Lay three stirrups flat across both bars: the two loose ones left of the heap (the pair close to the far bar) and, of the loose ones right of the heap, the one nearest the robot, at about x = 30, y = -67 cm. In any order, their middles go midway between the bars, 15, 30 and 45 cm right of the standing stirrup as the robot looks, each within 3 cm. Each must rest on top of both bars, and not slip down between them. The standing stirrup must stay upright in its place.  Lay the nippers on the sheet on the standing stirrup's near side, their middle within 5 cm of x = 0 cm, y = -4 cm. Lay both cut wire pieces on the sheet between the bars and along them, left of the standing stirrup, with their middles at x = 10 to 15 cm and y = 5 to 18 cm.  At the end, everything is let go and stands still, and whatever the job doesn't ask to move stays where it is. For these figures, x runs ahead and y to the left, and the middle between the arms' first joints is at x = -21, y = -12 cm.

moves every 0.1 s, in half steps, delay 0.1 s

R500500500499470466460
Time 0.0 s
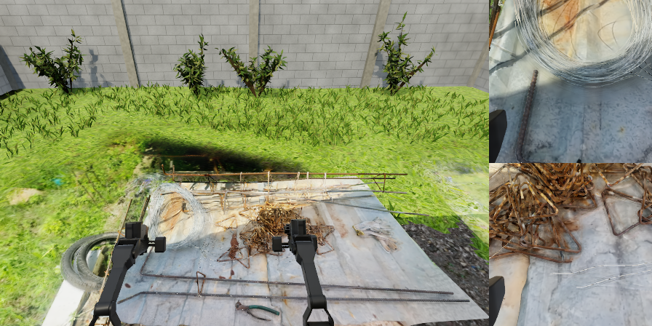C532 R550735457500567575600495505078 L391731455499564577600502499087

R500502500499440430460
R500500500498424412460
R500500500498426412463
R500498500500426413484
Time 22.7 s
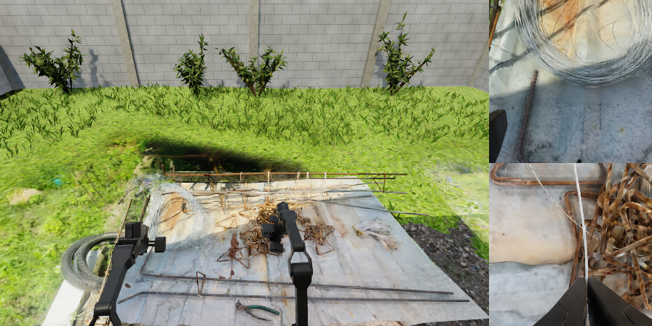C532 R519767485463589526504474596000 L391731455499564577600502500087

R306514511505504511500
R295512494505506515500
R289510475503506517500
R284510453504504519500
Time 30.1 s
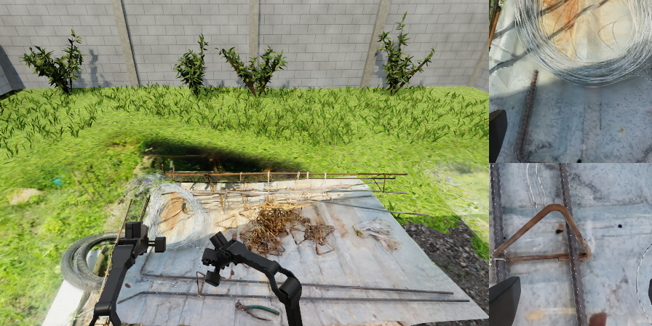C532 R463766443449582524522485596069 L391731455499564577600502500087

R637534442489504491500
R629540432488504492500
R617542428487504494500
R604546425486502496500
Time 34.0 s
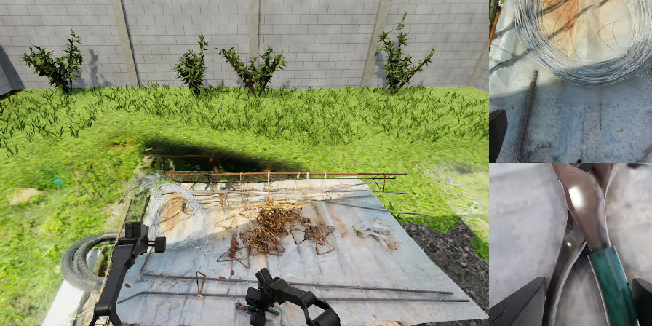C532 R504796413456589511526501597042 L391731455499564577600502500087

R466422504502496501490
R459428504502492501490
R456430502502492501490
R455428504501494503490
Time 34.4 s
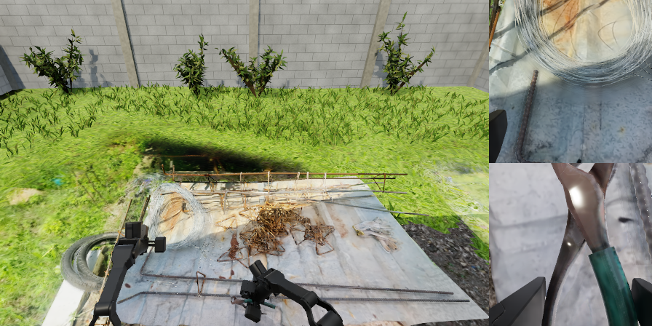C532 R497781413455589510522500598042 L391731455499564577600502500087

R473456501
R492486502
hold
hold
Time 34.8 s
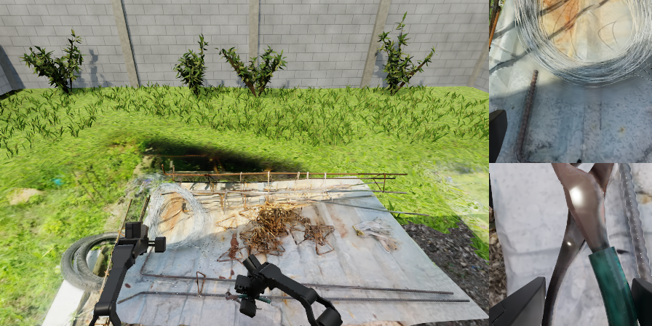C532 R493776413455589509521501598042 L391731455499564577600502500087

R497496501
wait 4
R489500502
R458500513499498497490
R419502521
R384508524
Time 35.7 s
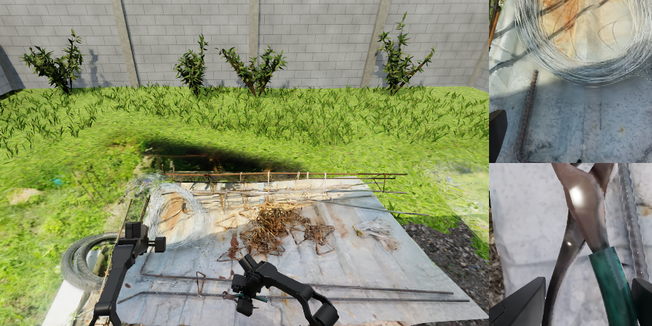C532 R485777415456589508519501598042 L391731455499564577600502500087

R359518515
R349528501501502503490
R357536485
R380534478501500503490
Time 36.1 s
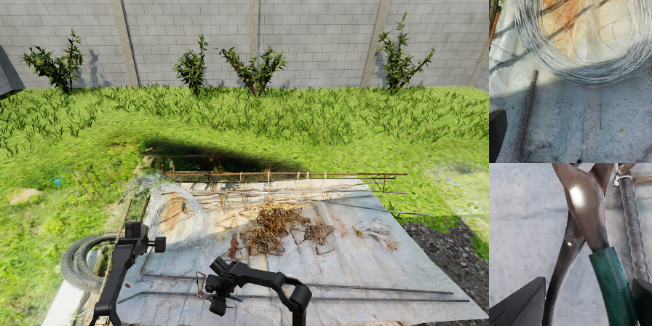C532 R454784415456589508520501598042 L391731455499564577600502500087

R426524482
R471512493
R496502499
hold
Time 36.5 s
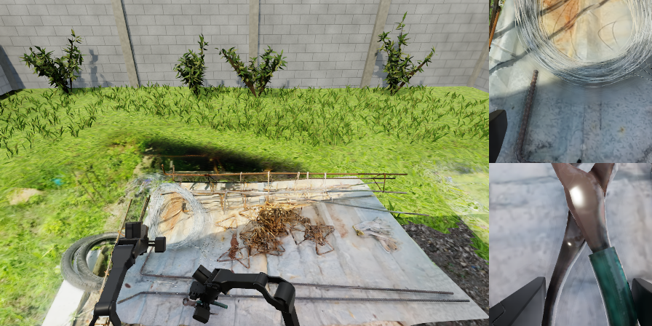C532 R447786413455589509520501598042 L391731455499564577600502500087

hold
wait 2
R496516502
R487544501
R486552500
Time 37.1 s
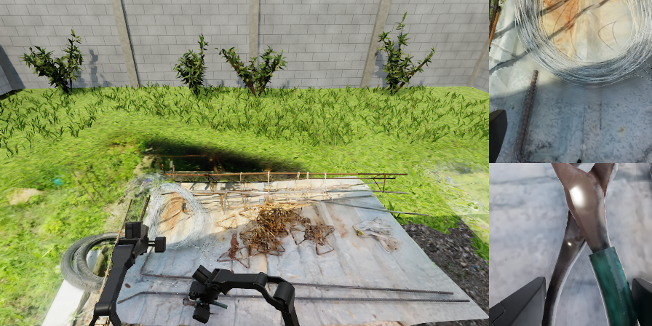C532 R446789414455589509520500598042 L391731455499564577600502500087

R491530499
R497506501
hold
hold
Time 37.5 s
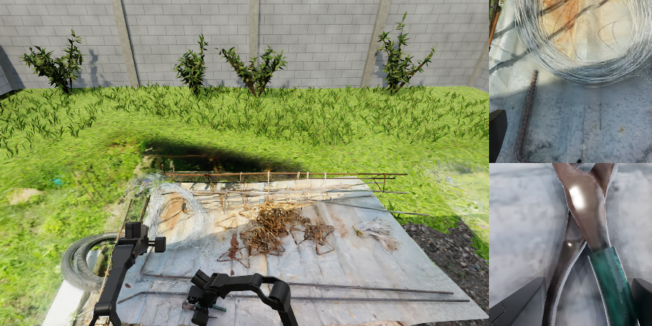C532 R445793414455589509520500598042 L391731455499564577600502500087

hold
R500504500
R500506500
R500508500
R501510498
R501512498
R500500500
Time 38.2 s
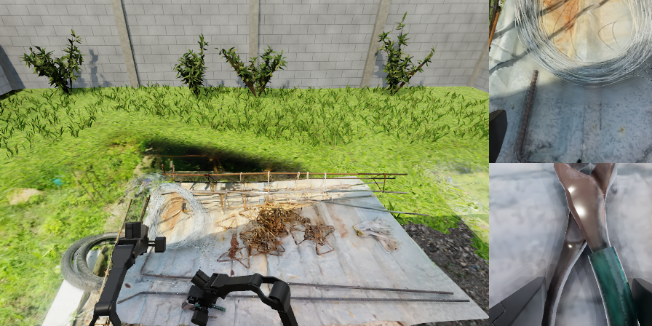C532 R445794414454588509520500598042 L391731455499564577600502500087

R500500500500500500490
hold
R501504498
R503504499
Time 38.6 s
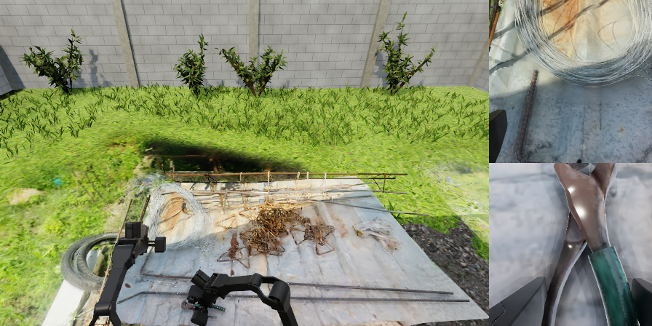C532 R445793414454588509520500598042 L391731455499564577600502500087

R503504499
R503502499500500500514
R501500498500500500514
R511462498500500500510
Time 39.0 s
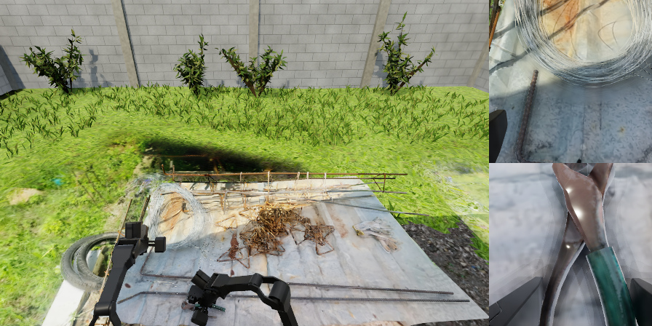C532 R445793413454589509520500598056 L391731455499564577600502500087

R522422500
R515438503
R504478501
hold
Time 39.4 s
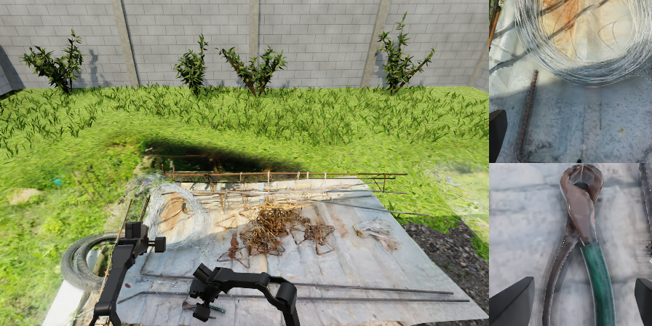C532 R447784414454588510520500598054 L391731455499564577600502500087

hold
R524464507498500499461
R552426513498500499461
R564404516500500500475
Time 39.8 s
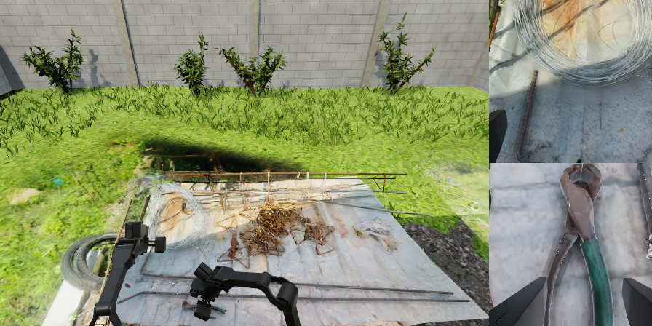C532 R452777415455589508520501598018 L391731455499564577600502500087

R562406515501500498500
R536444507498500499510
R512480503
hold
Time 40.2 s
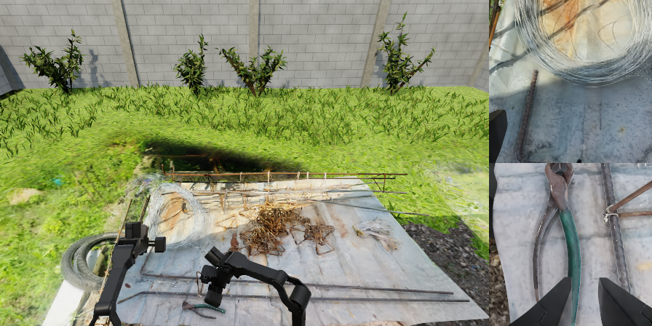C532 R460765417455589508520501598014 L391731455499564577600502500087

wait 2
R498500506503500499500
R498502532504496498500
R499508567506492494500
R503514600507488493500
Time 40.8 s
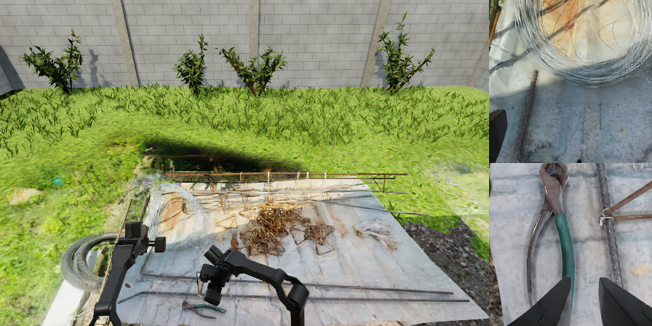C532 R459766423456589509518499598014 L391731455499564577600502500087

R511522622507486493500
R523530640507484493500
R539538648508482491500
R553546648507482493500
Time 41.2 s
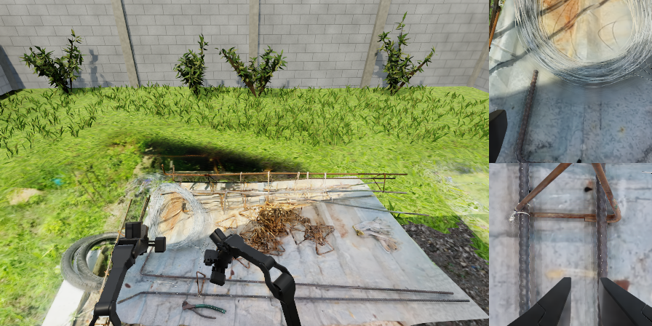C532 R463772450460591508507494600014 L391731455499564577600502500087

R564552638506482494500
R570552623505484496500
R568548600505486496500
R557538574504490498500
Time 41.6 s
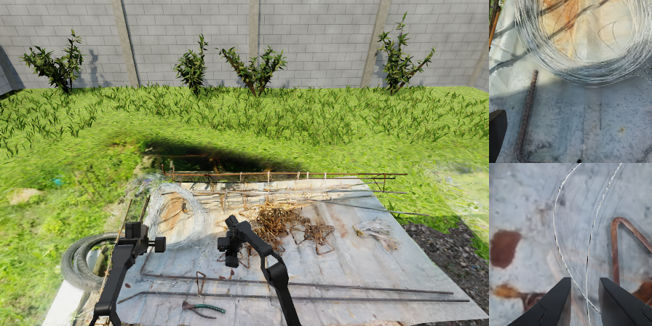C532 R476783474461592507495491599014 L391731455499564577600502500087

R535522542503494499500
R513510516
R502502504
hold
